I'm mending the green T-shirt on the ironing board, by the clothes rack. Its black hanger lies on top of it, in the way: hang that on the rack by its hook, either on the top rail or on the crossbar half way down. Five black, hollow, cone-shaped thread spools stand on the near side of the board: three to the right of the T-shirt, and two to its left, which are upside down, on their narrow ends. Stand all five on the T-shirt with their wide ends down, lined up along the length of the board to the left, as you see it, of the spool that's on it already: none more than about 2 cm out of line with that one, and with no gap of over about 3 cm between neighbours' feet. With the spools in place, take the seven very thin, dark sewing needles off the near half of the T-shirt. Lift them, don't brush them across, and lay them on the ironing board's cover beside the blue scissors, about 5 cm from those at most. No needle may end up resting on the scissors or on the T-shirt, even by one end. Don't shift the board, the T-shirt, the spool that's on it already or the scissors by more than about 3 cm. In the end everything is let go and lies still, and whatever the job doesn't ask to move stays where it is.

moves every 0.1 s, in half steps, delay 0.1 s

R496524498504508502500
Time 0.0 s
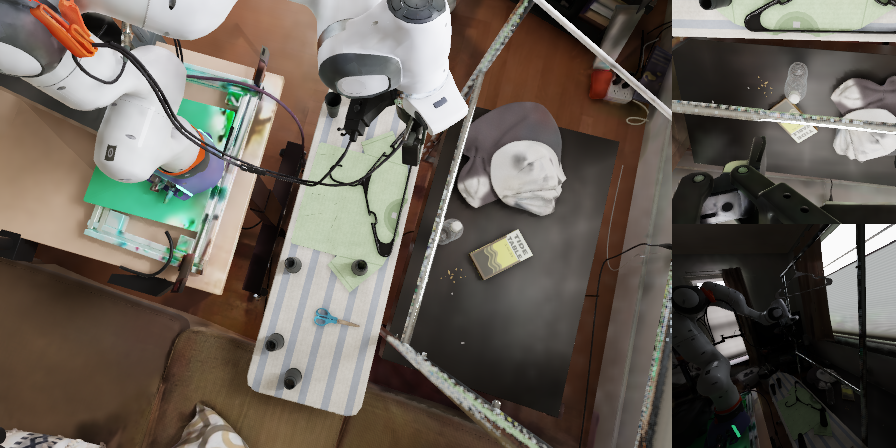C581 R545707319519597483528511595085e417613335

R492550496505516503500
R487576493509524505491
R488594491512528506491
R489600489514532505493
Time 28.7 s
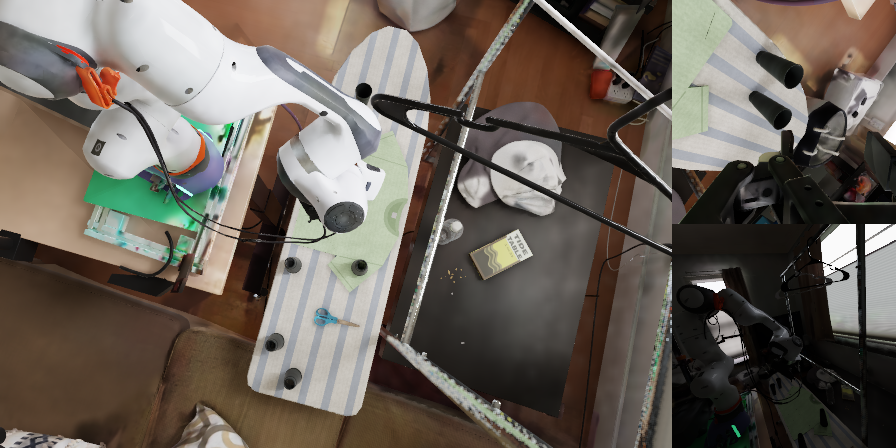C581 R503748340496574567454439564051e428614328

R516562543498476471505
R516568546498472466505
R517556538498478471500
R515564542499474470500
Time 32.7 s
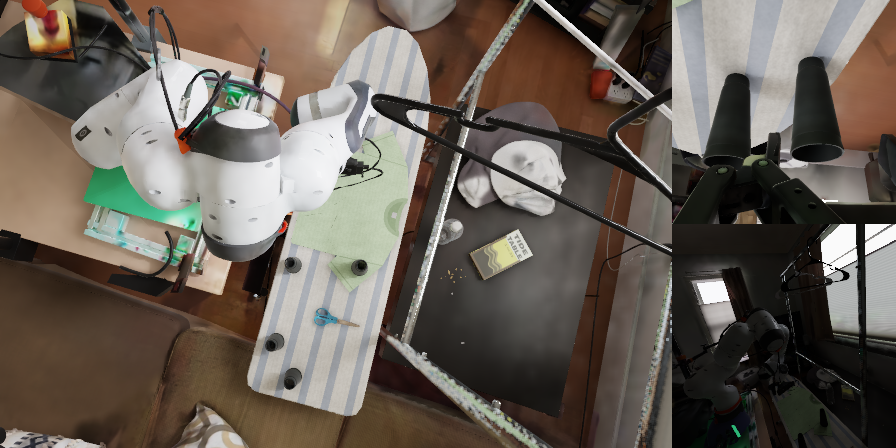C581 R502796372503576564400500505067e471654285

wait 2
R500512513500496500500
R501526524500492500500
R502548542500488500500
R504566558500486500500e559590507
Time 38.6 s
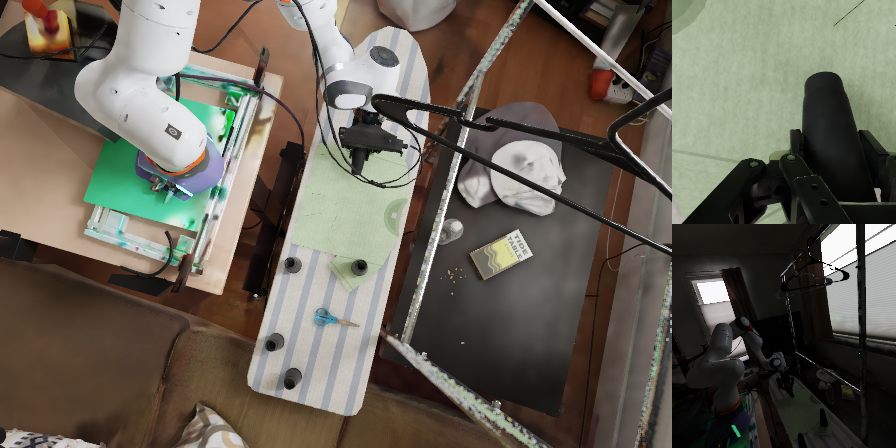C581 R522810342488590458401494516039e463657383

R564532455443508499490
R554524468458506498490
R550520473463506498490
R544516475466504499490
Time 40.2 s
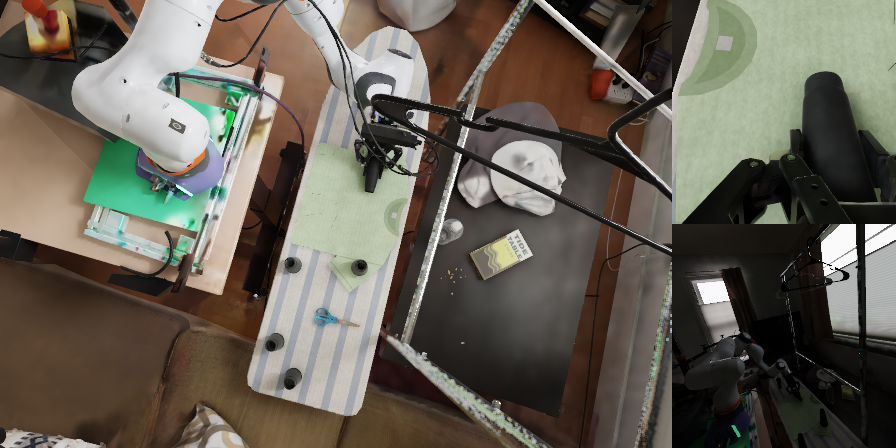C581 R531820333485570431402499520039e463685395

R506502508
R506502508
R507502505
R504502502
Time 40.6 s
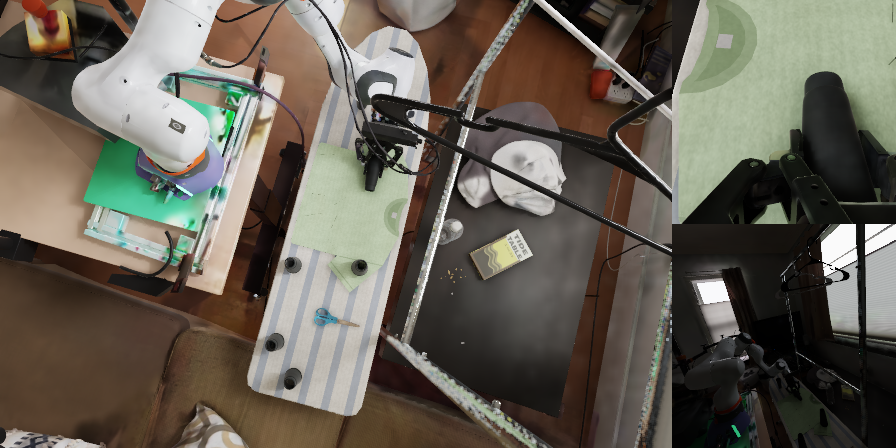C581 R531820334484570430402500521039e463686395

hold
hold
hold
hold
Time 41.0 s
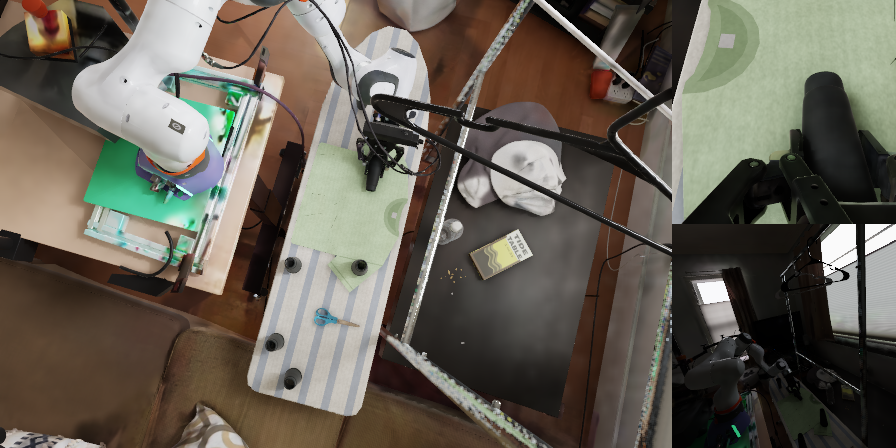C581 R532820334484570430402500522039e464686395

hold
hold
R498500501500500500527
R498500501500500500527
R498500501500500500527
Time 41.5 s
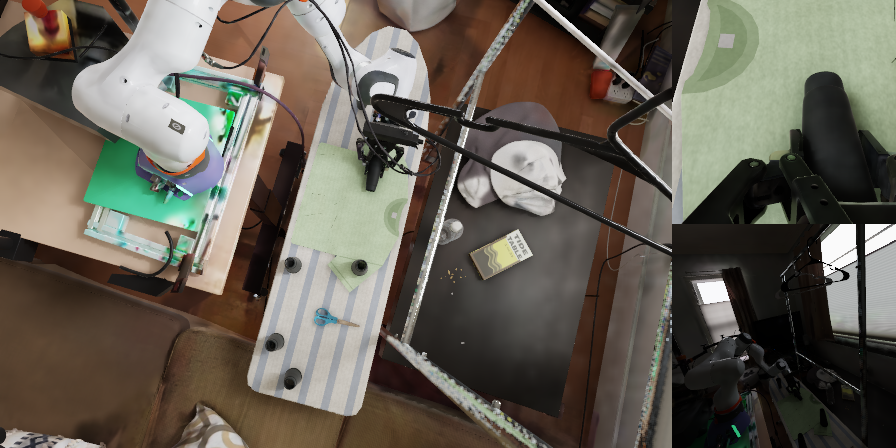C581 R532820334484570430402500522046e464686395

R498500501500500500519
R498500501500500500511
hold
hold
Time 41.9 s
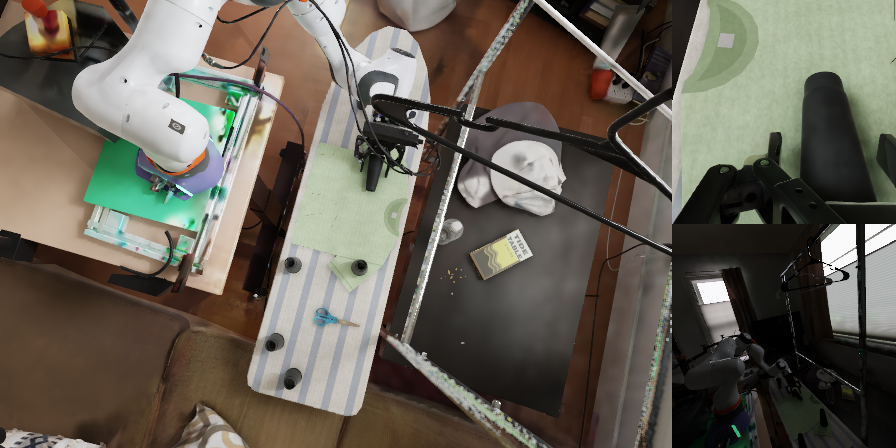C581 R532820334484570430402500522066e464686395

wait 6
R500498500509500498500
R500498500515500496500
R500496500529498492500
R499494496542496492500
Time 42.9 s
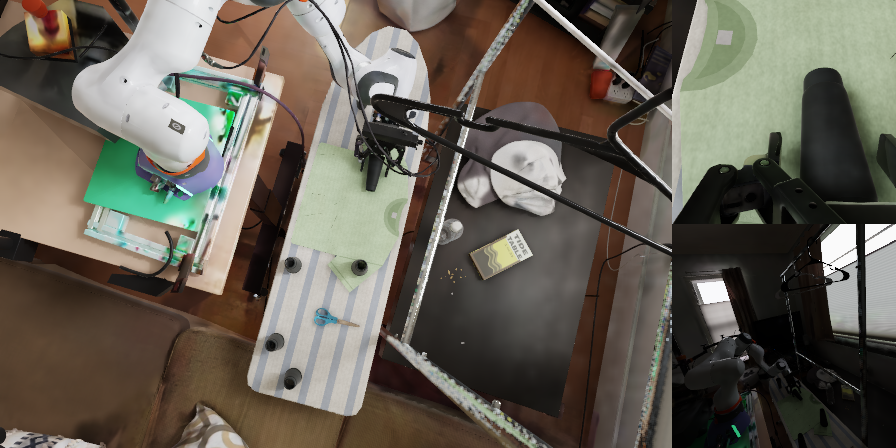C581 R533821335486573433403501523066e465684393

R493488495552498492500
R490484497558498493500
R490478500559498492500
R489476506561498490500
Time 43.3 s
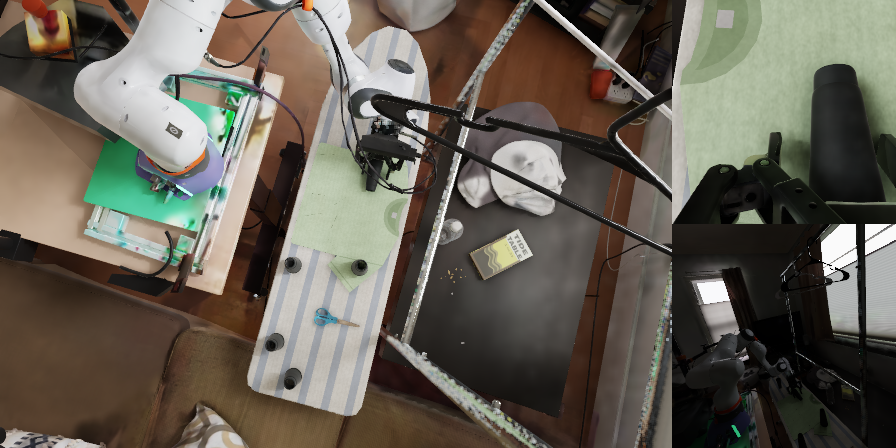C581 R533823333489587451403501523066e471675385

R489474509558496490500
R491474507555496490500
R493472508550496489500
R497472505546494487500
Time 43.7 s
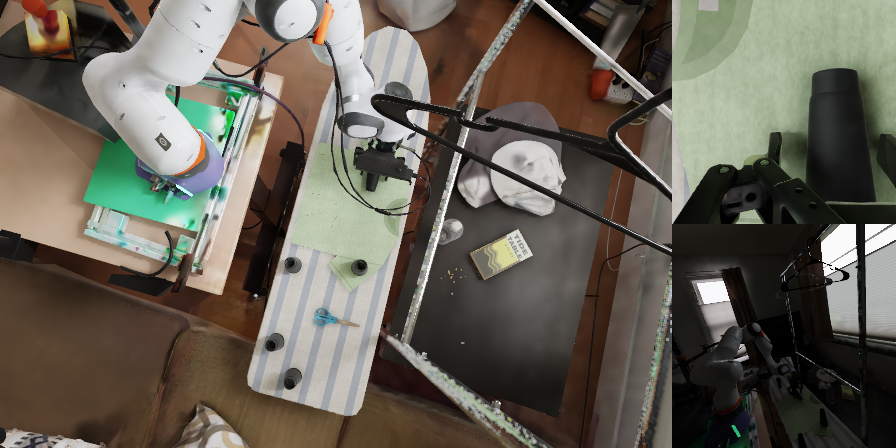C581 R532823334492597476403499524066e480664367

R498474504541494488500e534436336
R497476502539494488500
R497476500536492487500
R498476497533492487500
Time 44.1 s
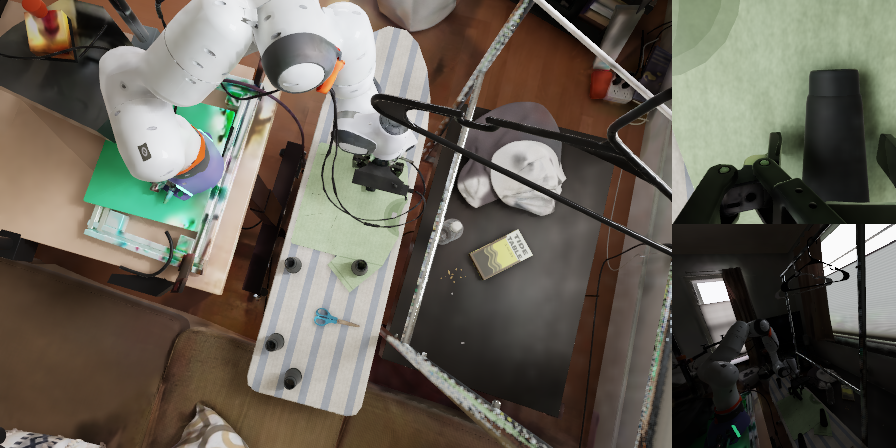C581 R532823335497600499403497526066e487658343

R498478494530490487500
R498480494530490487500
R498482494530490487500
R498484494530492487500
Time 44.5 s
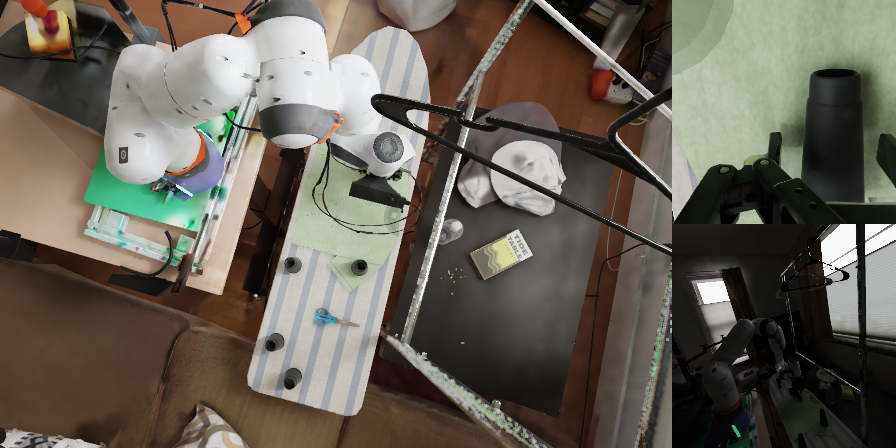C581 R532821336500599514403497526066e487657323

R498488494532492485500
R498496494533492484500
R499502496535492483500
R499504496536492482500
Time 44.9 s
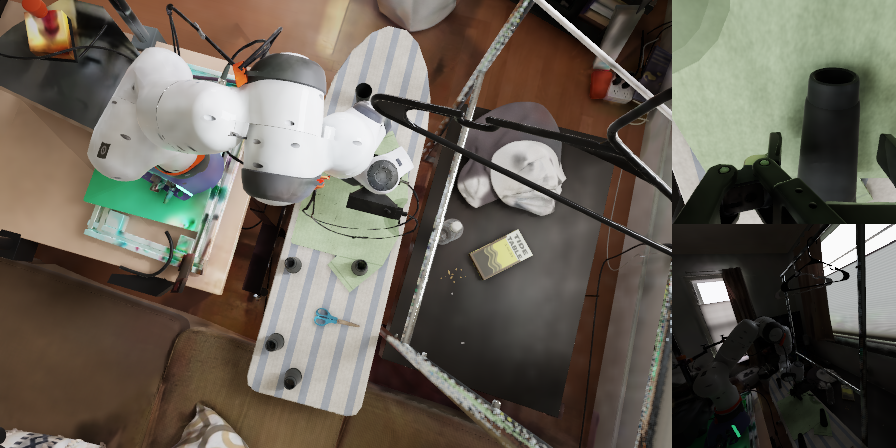C581 R532820335504595532403496525066e483659302

R500506497538492483500
R501506502539494482500
R504506505533494484500
R509506505529494485500
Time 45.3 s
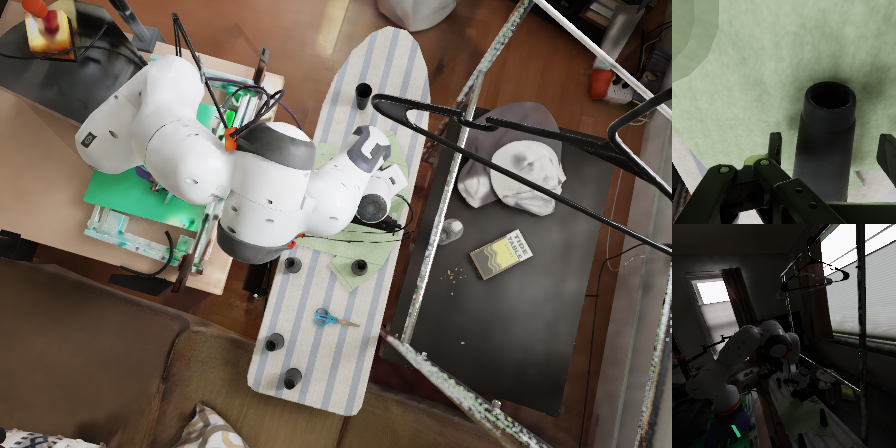C581 R531820334509587549403496525066e476666282

R512504506519492488500
R512502506510492490500
R511500507504492492500
R508498507501492492500
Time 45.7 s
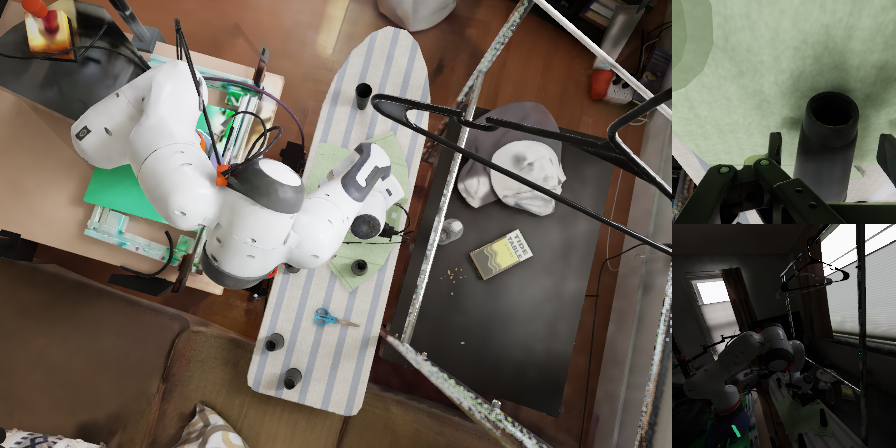C581 R531821335512582556403497525066e472672274

R505498503499492493500
R504500499499492493500
R503500498498494494500
hold
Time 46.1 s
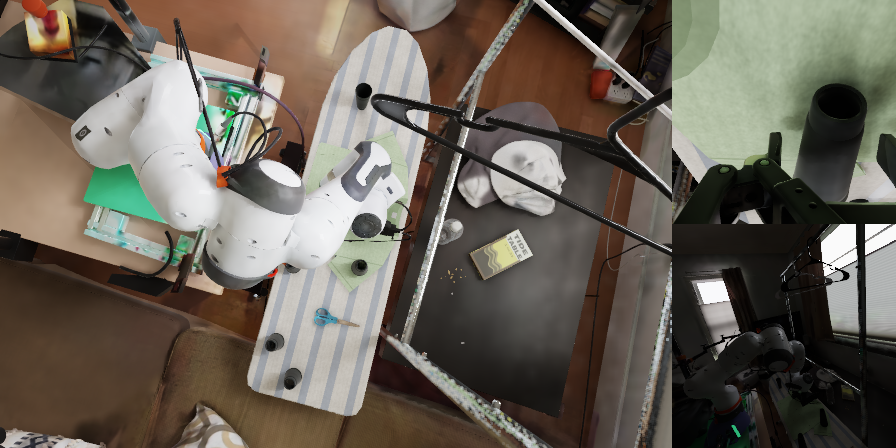C581 R532821335512582556403499523066e472672274

hold
hold
hold
hold
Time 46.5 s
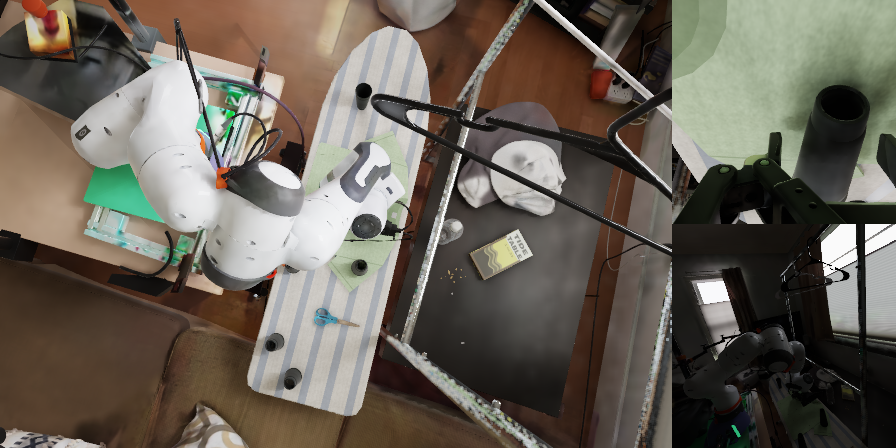C581 R532821335512582556402500521066e471672274

hold
hold
R500506500500498500490
R500510500500494500490
R500510500500494500460
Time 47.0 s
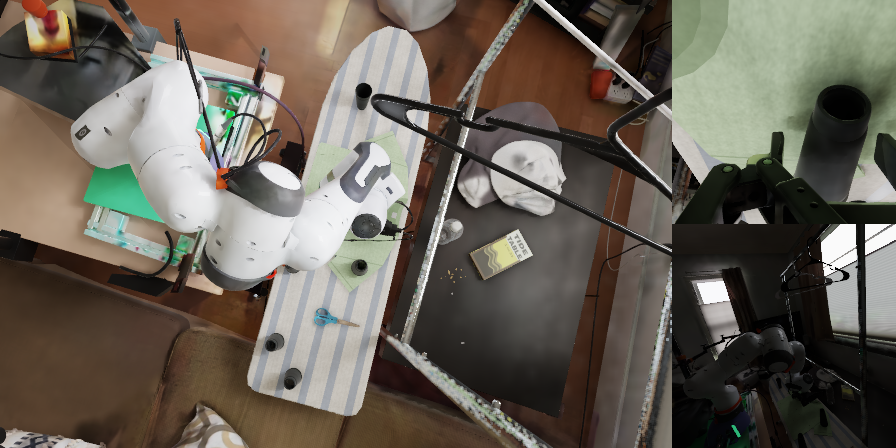C581 R532821335512582556402500521054e471673273

R500510497500496500460
R498508497500496503460
R498506497500498503460
R498506497500498503463
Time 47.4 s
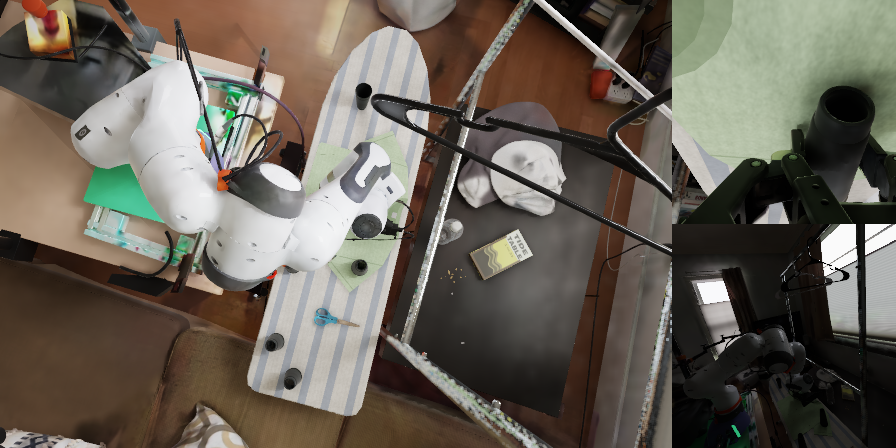C581 R533821336512582556402501520037e471673273

R496506495500498503463
R496506495500498503463
R496506495
R496506495
R496506495
R496506495
R496488495491498505490
R496470495481496505490
R495446491468496508490
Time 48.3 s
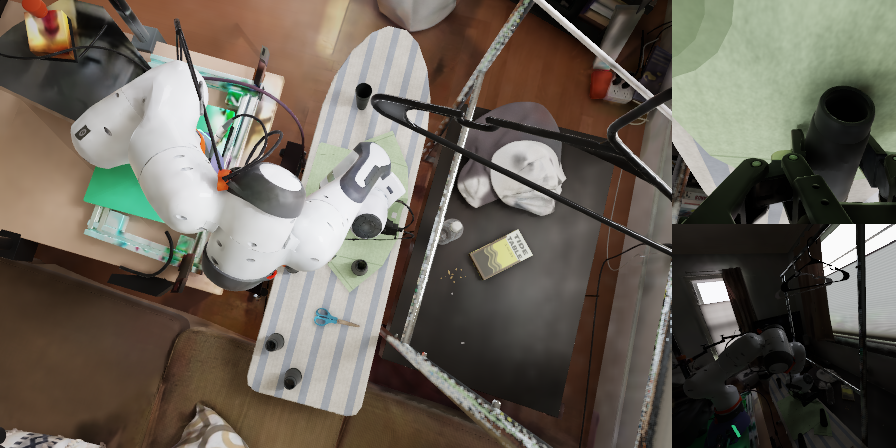C581 R533821335512582556402501520037e473671276

R492424486453496509490
R486424473445498510490
R481428459440498511490
R480440449442500510490
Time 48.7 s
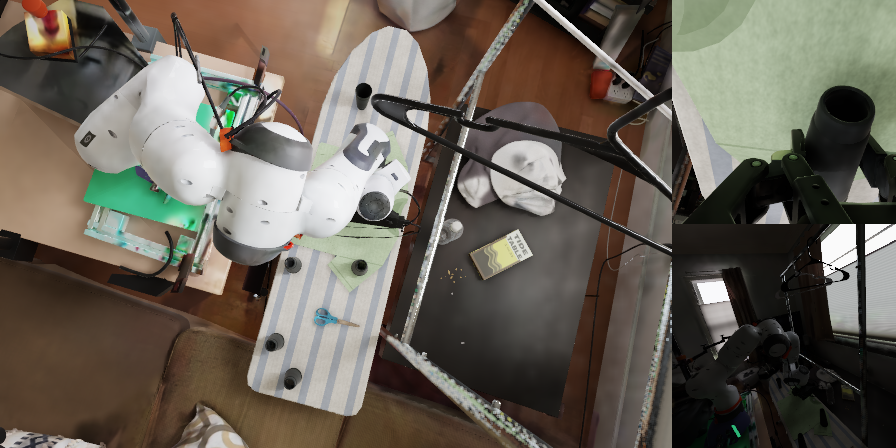C581 R533816334508592539401502515037e478660291

R481448444446504509490
R484456444451506505490
R485462446455506505490
R486464450458506502490
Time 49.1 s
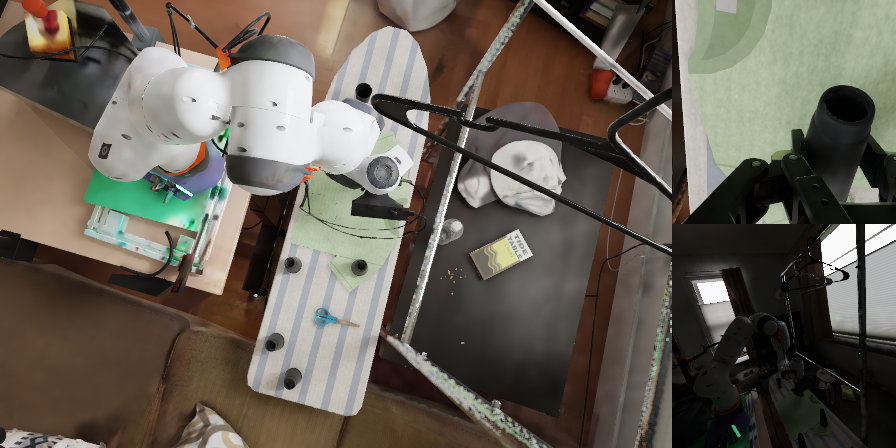C581 R531812325503599512401501511037e482649317

R490466455460506501490
R491466459460506501490
R492466463460506501490
R492466463460504501490
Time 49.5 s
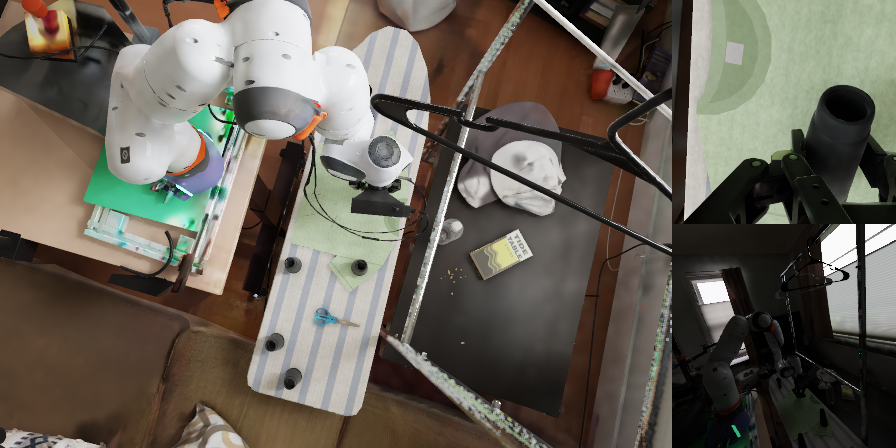C581 R530811319501600494401502510037e481647333

R490466465461504502490e473498631
R489472460460504504490
R488476456457504503490
R490478452454504503490
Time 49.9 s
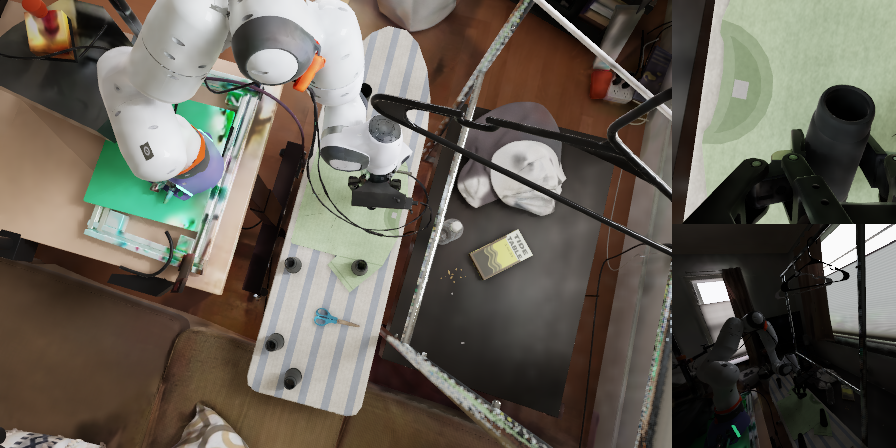C581 R529807313500597475400502508037e478649353

R490480449448504502490
R494480447446504502490
R498480443443502502490
R504480441442502500490
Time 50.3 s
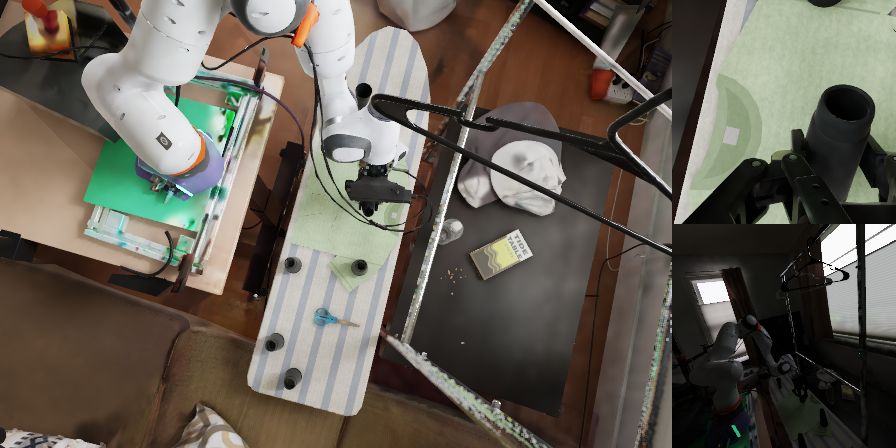C581 R525805304496586449400499506037e473659374

R509480437440500498490
R511478436438500498490
R512476435438500498490
R514482428439498497490e456638577
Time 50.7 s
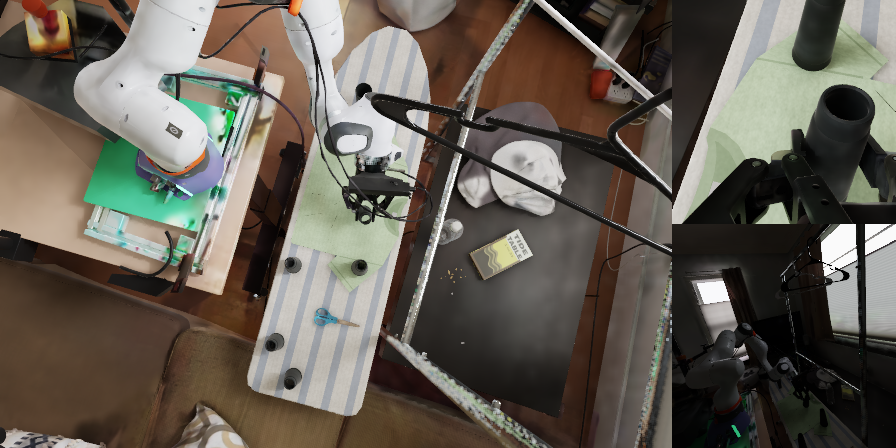C581 R524803296494571430400497505037e467672388

R515488425444498496490e466638557
R516492439457500493490
R518502448471502492490
R519506460484502492490
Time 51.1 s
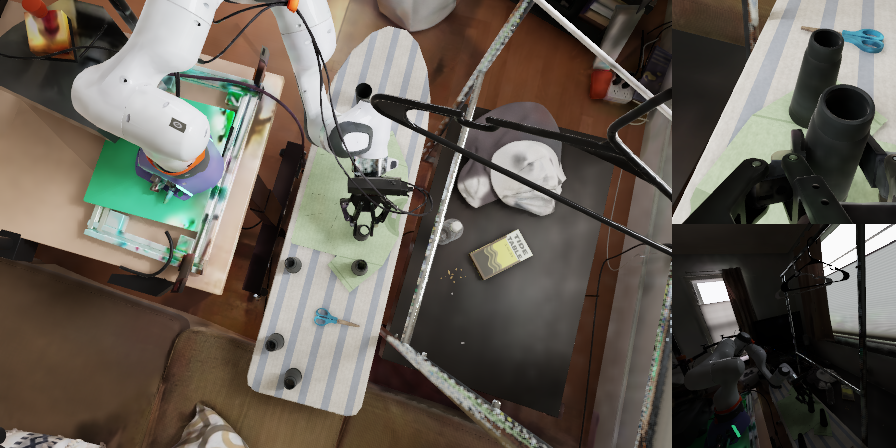C581 R523804285495554416400496503037e464688395

R518508468491504492490
R516508475495504491490
R516506485500504490490
R515510493503504490490
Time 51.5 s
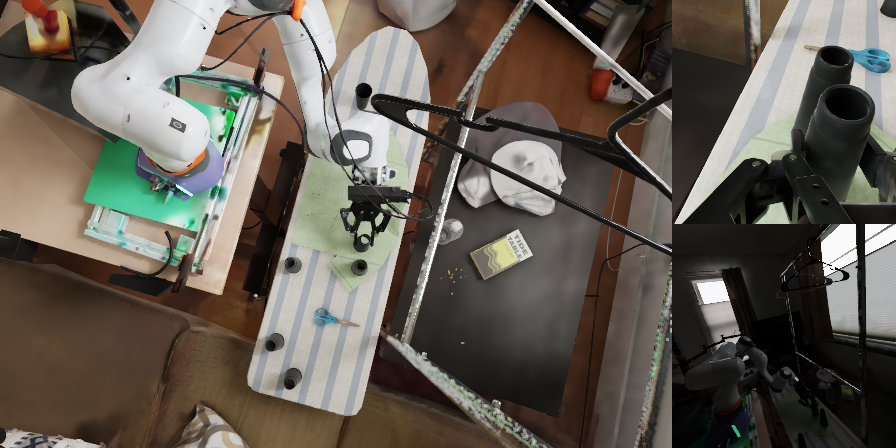C581 R523805280495549413400495503037e464695395

R514514499503504490490
R515516503503504490490
R513520507503504490490
R512524509503504490490e516498488
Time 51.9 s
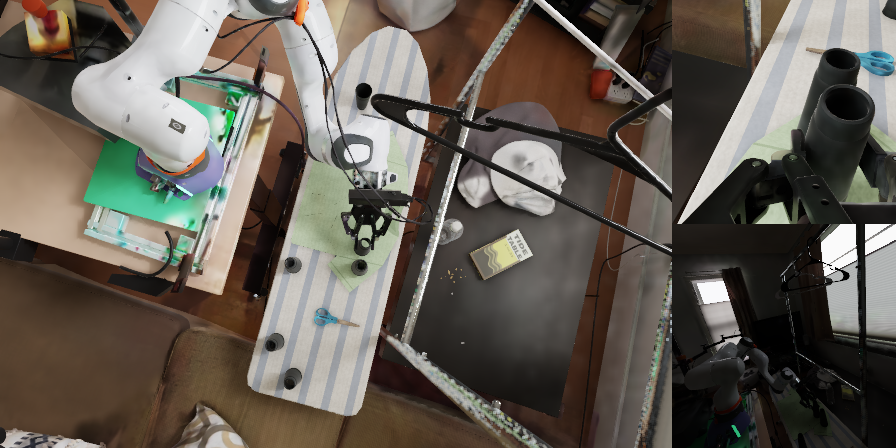C581 R524807278496549413400495503037e465697394

R510524510504504489490e516498488
R510518510504504489490
R512512509504506489490
R512506509504504489490
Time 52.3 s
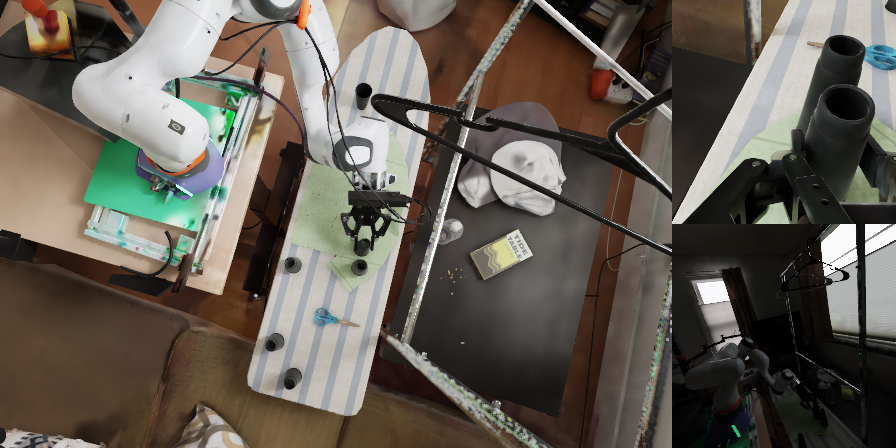C581 R524809278496549413400496503037e466698393

R511504511504504492490
R510504510504504492490
R511504511504504492490
R507502509504504492490
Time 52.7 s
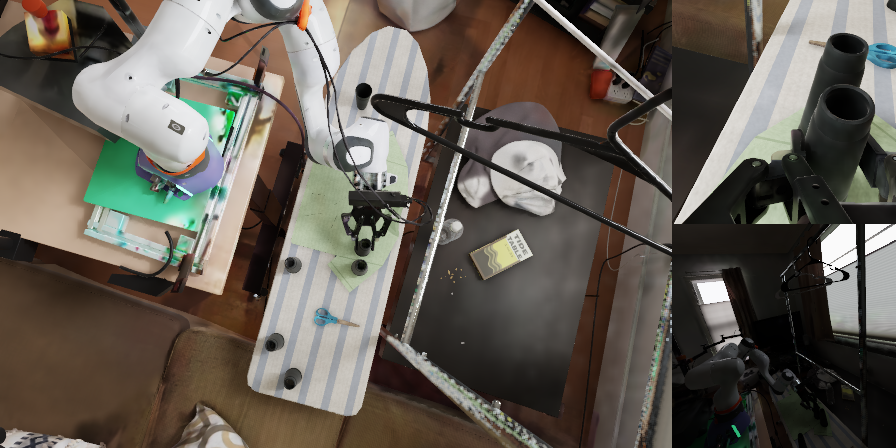C581 R525810279496549413400497503037e467698393

R503502508503504495490
R502500506
R501500507
R501500507
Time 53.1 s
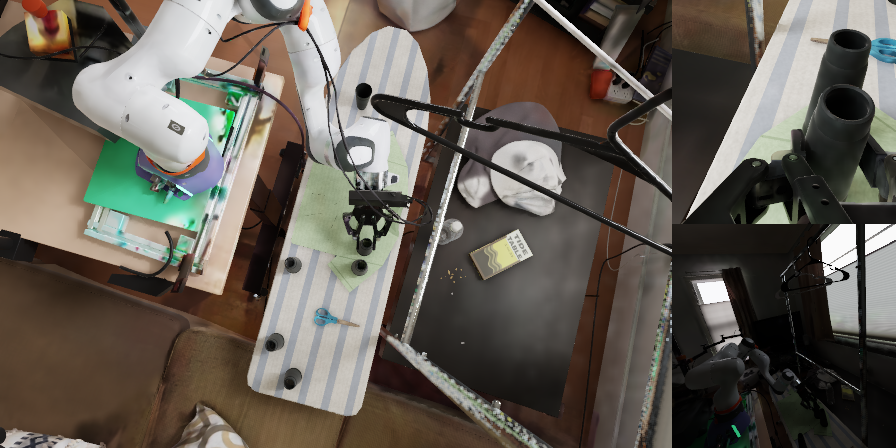C581 R525810279496549413400500504037e467698393

R499500506
R497500502
R496500501
R494498499
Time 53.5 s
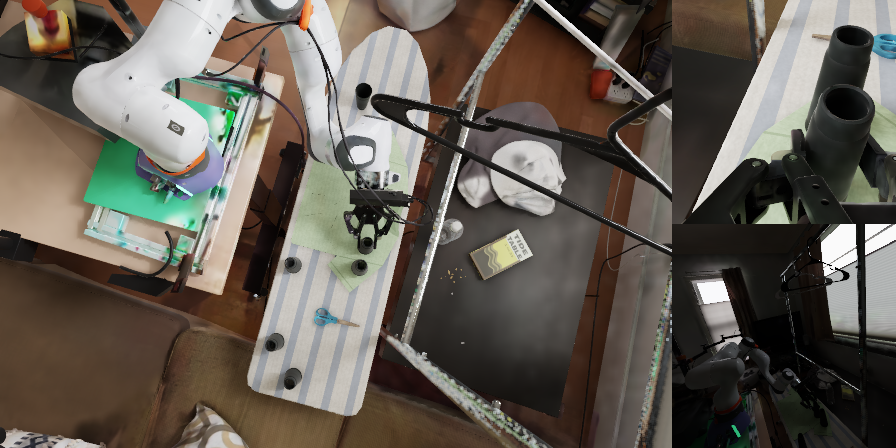C581 R526810280496550414400500505037e467697392

R494498499
R494498499
R494498499
R494498499
R494498499
R494498499
R496498498
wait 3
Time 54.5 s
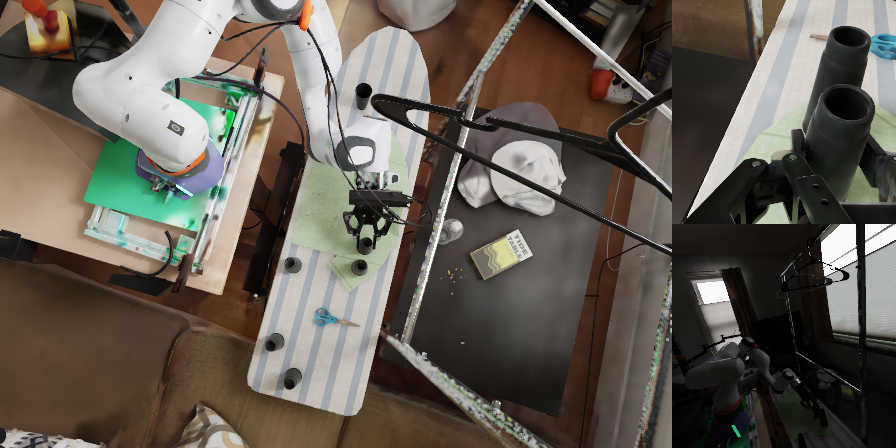C581 R525810279496550414400500505037e468697392

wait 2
R501498502500500500523
R501498502500500500523
R501498502500500500523
R501498502500500500516
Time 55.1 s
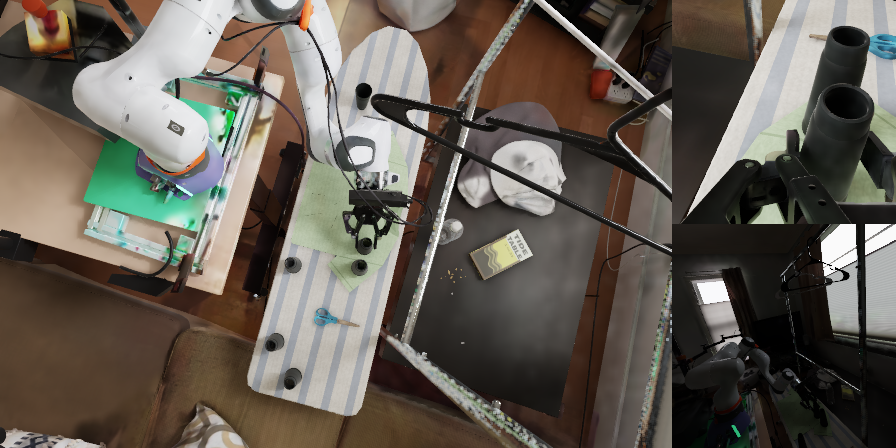C581 R525810279496550414400500505052e468697392

R500498500500500500507
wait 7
R502480516
R503462530
R504430560503500500500
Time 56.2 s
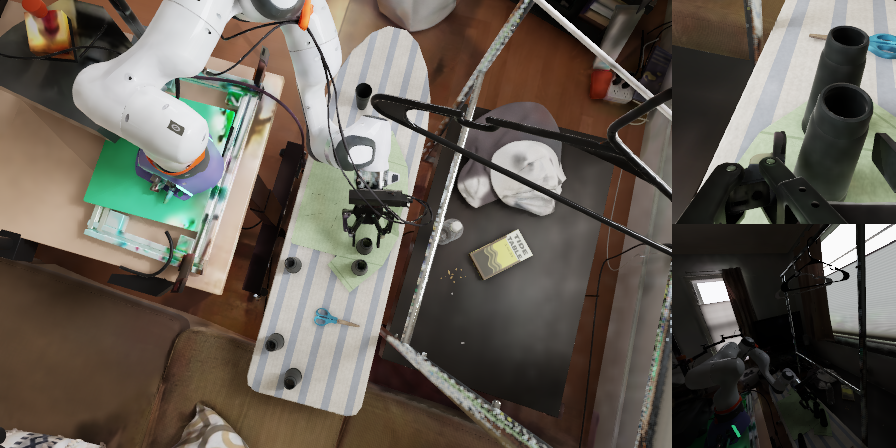C581 R525809281496551414400500504060e466694393

R501408586508500501500
R496420602524500501500
R490440607540500502500
R485464601550502502500
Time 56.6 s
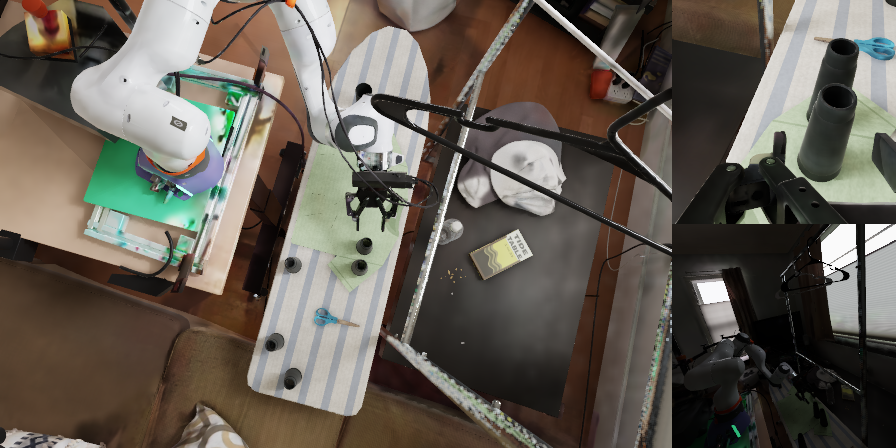C581 R527799294498556417400500502060e461681395

R486478595557502501500
R492486593561502500500e523336403
R496492595563502499500e527344385
R499494600564502498500
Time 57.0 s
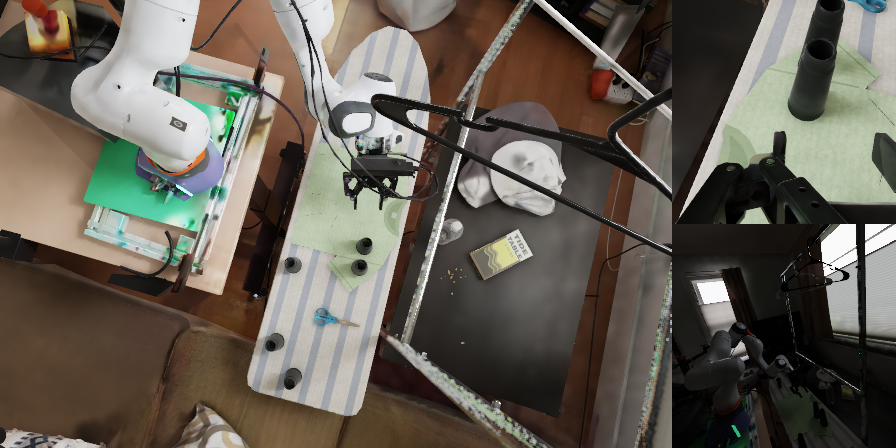C581 R525796307497575433400497502060e461661387

R503492602564500498500
R503490602563498499500
R505488600562498497500
R507488599560500496500
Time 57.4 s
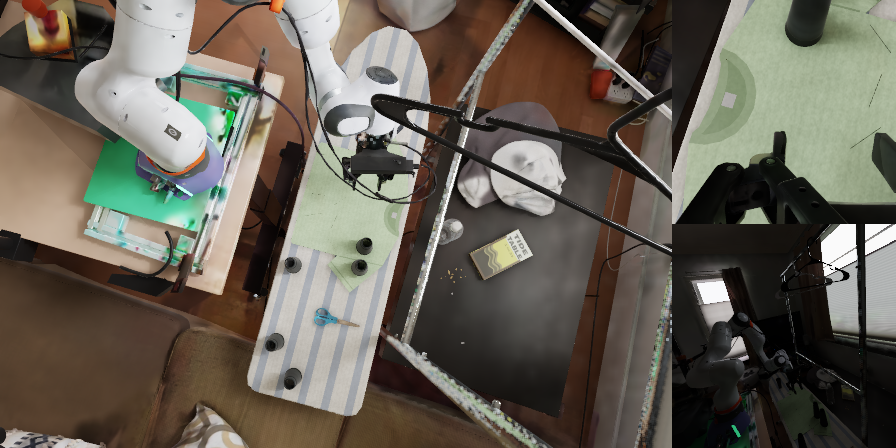C581 R525796323496592461400496500060e465643368

R507488596560500496500
R506488595559500497500
R506490589558500496500
R507492586556500497500
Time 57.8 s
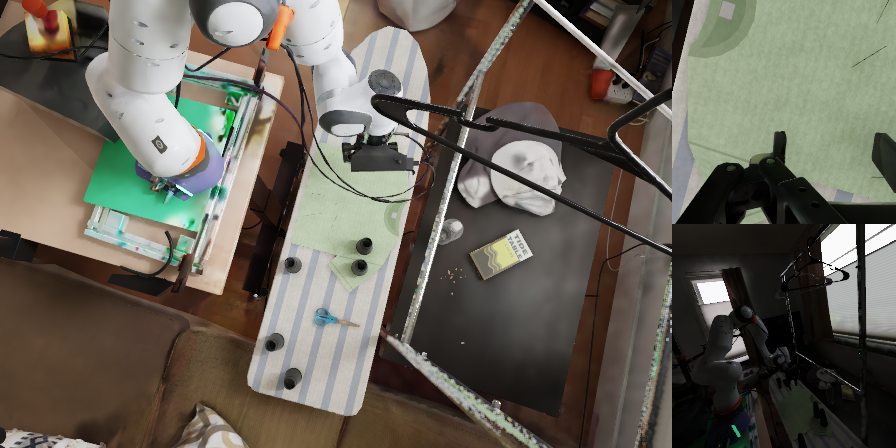C581 R525795337496599487400495498060e467635352

R505496585553500496500
R504502583553500496500
R504506586552502498500e530514383
R504512586553502499505
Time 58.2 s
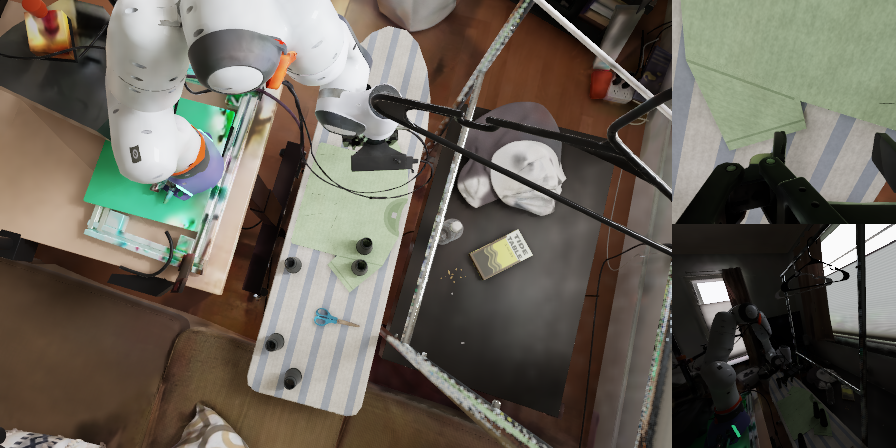C581 R524793353496598518400497495060e469633333

R507516586553502499505
R508522585553502499505
R511526585551502500500
R516526576544504501500
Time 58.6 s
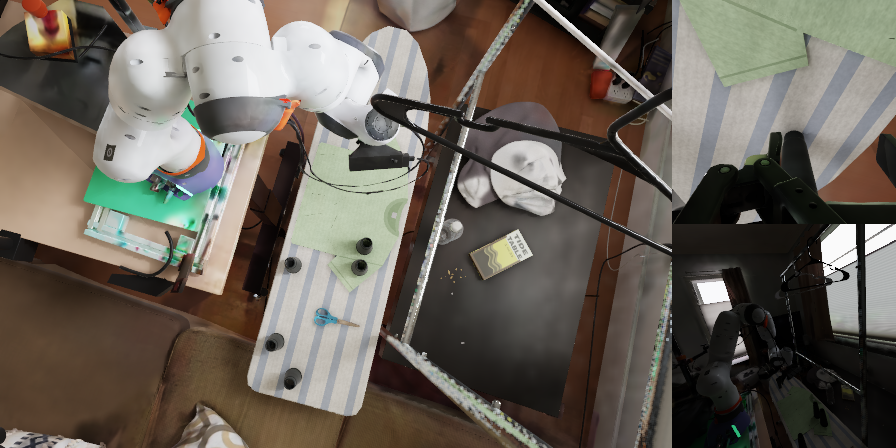C581 R523793362496593538400499493066e471635320

R520524571540506502500
R521522562535506503500
R520518558532506502500
R520514551528506503500
